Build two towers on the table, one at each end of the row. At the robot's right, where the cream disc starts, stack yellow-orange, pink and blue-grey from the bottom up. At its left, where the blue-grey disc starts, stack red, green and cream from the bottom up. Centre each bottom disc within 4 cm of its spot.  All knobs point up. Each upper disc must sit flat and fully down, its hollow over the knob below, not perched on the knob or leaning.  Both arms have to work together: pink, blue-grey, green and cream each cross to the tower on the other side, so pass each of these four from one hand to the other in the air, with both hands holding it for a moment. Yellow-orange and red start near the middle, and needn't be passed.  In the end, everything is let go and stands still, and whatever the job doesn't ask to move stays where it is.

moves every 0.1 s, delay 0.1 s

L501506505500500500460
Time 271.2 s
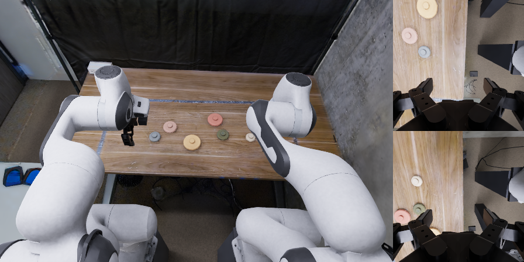C556 R569699377497600500494500400085e564616258 L442699382501600502499502400085e440616263

L502513510500500500460
L504525519500500500460
L505537526499500500473
L506541527497500500487
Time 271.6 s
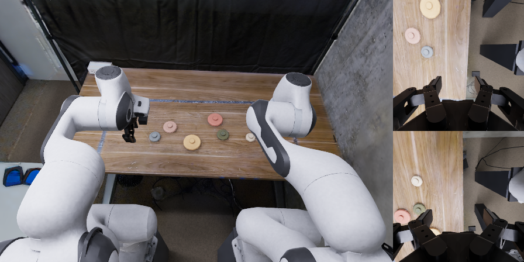C556 R569699377497600500494500400085e564616258 L443701386501600505499505400044e440614266

L508545529496500500500
L509546531496500500500
L510545533
L510535527
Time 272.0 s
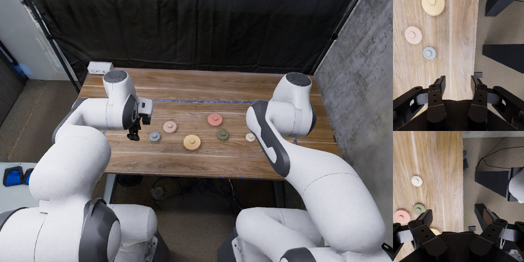C556 R569699377497600500494500400085e564616258 L443713394500600503498503400043e440610278

L510534528
L510535530
L511539534
L510533528
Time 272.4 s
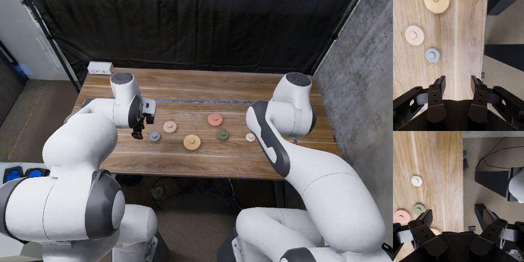C556 R569699377497600500494500400085e564616258 L444722401500600503498503400043e441608291

L510536529
L511538530
L511542533
L510536528
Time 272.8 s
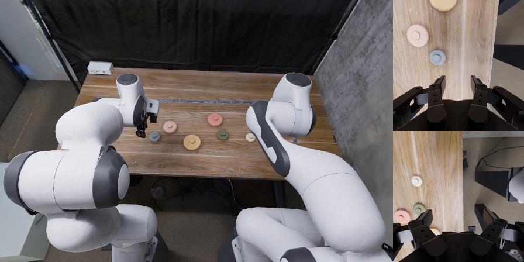C556 R569699377497600500494500400085e564616258 L446731408500600503498503400043e441608305

L510538528
L510540530
L510543533
L509536527
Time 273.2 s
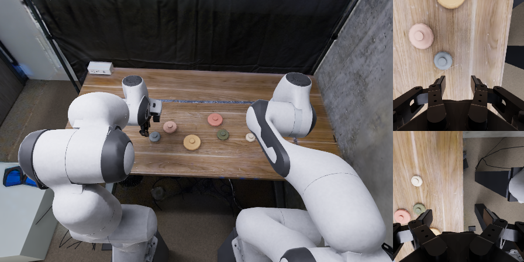C556 R569699377497600500494500400085e564616258 L447740415501600502498502400043e442610318

L509537525
L508534523498499501500
L507532521
L506529519
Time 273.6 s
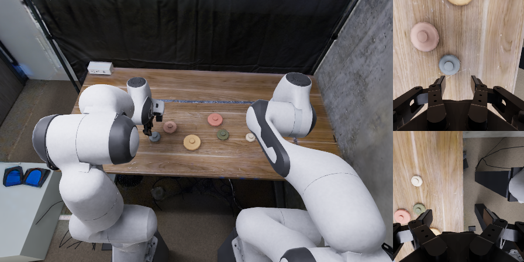C556 R569699377497600500494500400085e564616258 L449749421501600501498501400043e442613328

L505524516
L504522512
L503520510
L502518508
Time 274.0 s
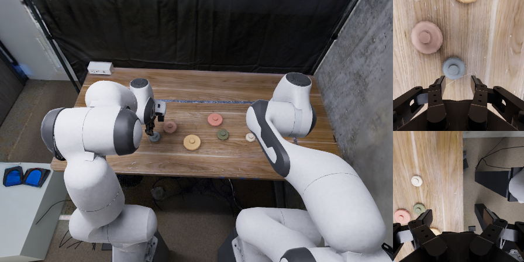C556 R569699377497600500494500400085e564616258 L449754424501600500498500400043e442616334

L502518507
L502518507
L502518507
L502517506
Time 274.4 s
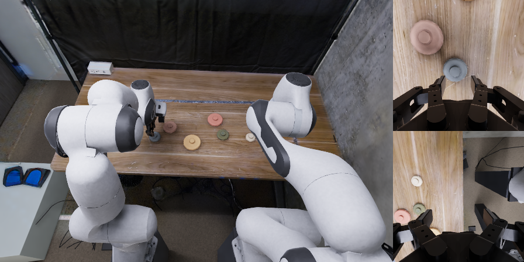C556 R569699377497600500494500400085e564616258 L450757425501600500498500400043e443617337

L502514506
L502512505
L502509505
L501508504
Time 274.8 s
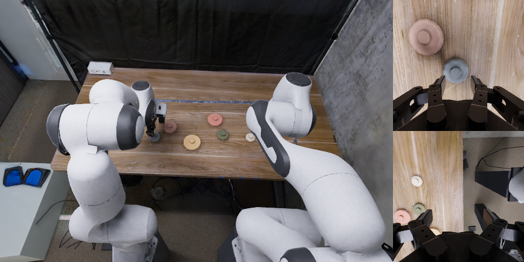C556 R569699377497600500494500400085e564616258 L450758425501600500498500400043e443618338

L501508504
L501508504
L501508504
L501506503
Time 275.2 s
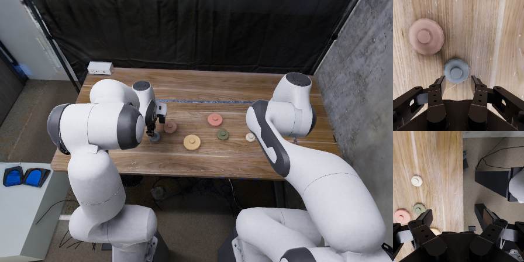C556 R569699377497600500494500400085e564616258 L450759426500600500499500400043e443619339

L501504502
hold
hold
L500498499
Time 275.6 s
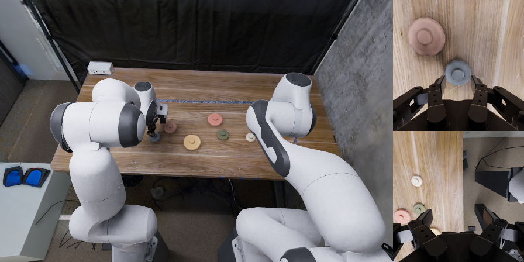C556 R569699377497600500494500400085e564616258 L450761426500600500499500400043e443620341

L500498499
L500498498
L500498498
L499498498
L499498498
L499498498
L499498498
L499498498
L499498498
L499498498
L499498498
L499498498
L499498498
L499498498
L499499498
L499500498
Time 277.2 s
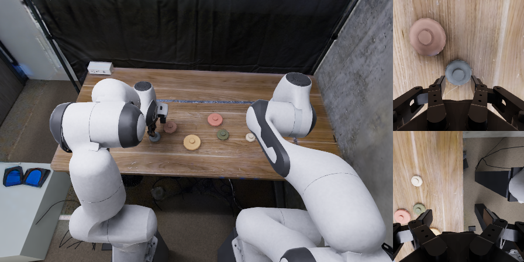C556 R569699377497600500494500400085e564616258 L450760426500600500499500400043e443619341

hold
hold
hold
hold
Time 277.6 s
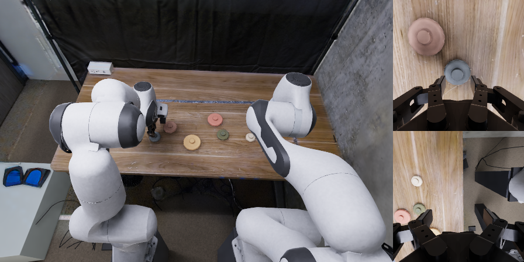C556 R569699377497600500494500400085e564616258 L450760426500600500499500400043e443619340

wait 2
L500504501
L500507501
L500514501
L500519502
L500522504
L500523505
L500522506
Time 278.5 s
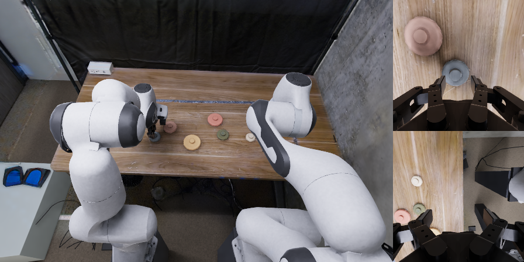C556 R569699377497600500494500400085e564616258 L450763425500600500499500400043e443620341

L500521506
L500521507
L500520507
L500520507
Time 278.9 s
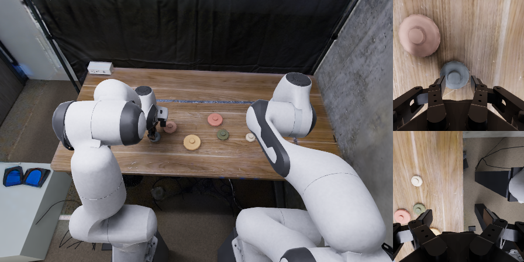C556 R569699377497600500494500400085e564616258 L450766425500600500499500400043e443621344

L500518507
L500515508
L500513508
L500511508
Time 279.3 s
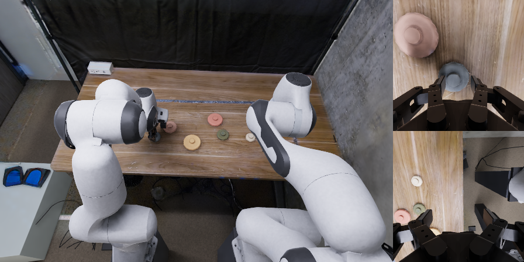C556 R569699377497600500494500400085e564616258 L450768424500600500499500400043e443622345

L500510509
L500510509
L500510508
L500508507
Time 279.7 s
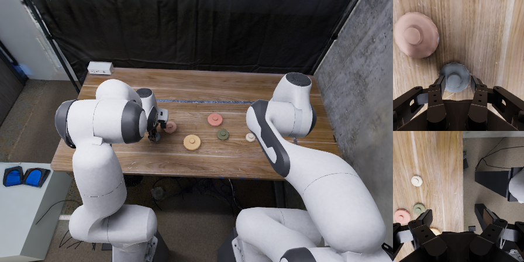C556 R569699377497600500494500400085e564616258 L450769425500600500498500400043e443623346

L499505505
L499502503
L499501502
L499502501
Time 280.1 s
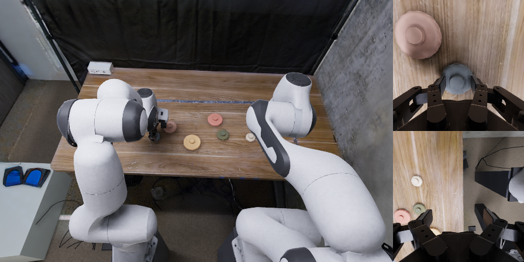C556 R569699377497600500494500400085e564616258 L450770426500600500499500400043e443624347

L499502501
L499501501500500500460
L499500501500500500460
L499500501500500500460
L499501498499500500470
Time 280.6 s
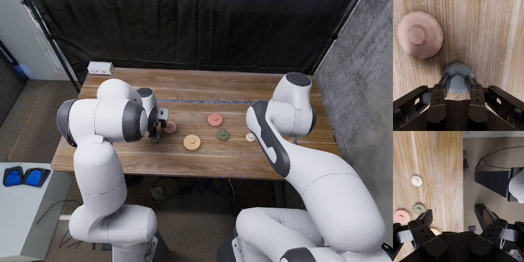C556 R569699377497600500494500400085e564616258 L450769427500600501499501400025e443624347

L499494496499500500475
L499486496499500500475
L508474489499500500475
L516463481
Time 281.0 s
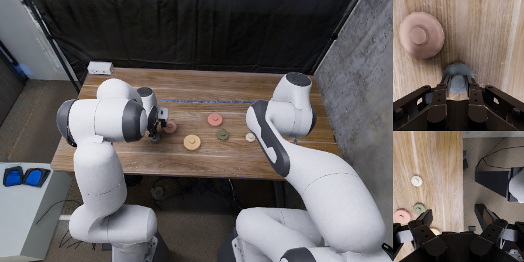C556 R569699377497600500494500400085e564616258 L450769427500600501499501400025e443623346

L527462471
L536466461
L540472452
L530479456
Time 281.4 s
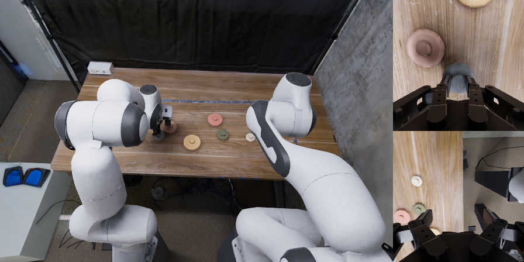C556 R569699377497600500494500400085e564616258 L459763424500600501499501400025e445620341

L527486456
L526490457
L528493457
L523493464
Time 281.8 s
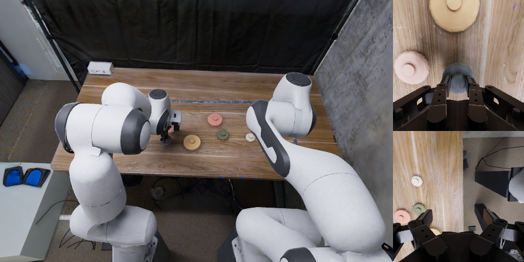C556 R569699377497600500494500400085e564616258 L469762415500600499499499400025e448617337

L519498469
L513501474
L510503476
L509504479
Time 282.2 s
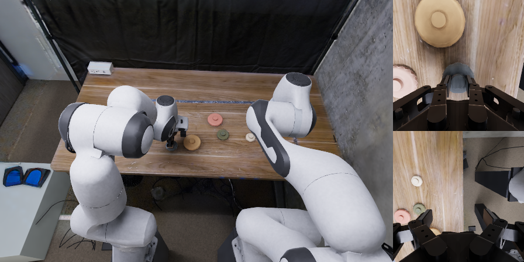C556 R569699377497600500494500400085e564616258 L474764409500600500499500400025e449617336

L506503482
L504504486
L502505489
L501507491
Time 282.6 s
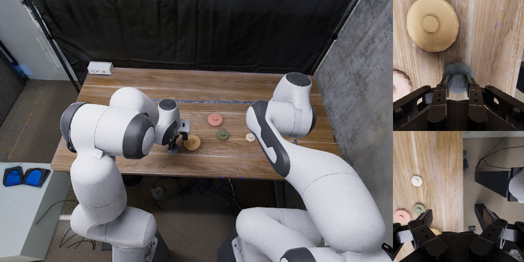C556 R569699377497600500494500400085e564616258 L476766407500600500499500400025e450617336

L501509491
L501509491
L501509492
L501505492
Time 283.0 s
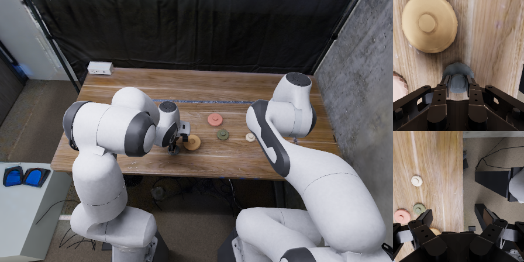C556 R569699377497600500494500400085e564616258 L476769406500600500499500400025e451618338

L501502493
L501501493
L501501493
L501501493
L501501493
L501501493
L501501493
L500499496500500500521
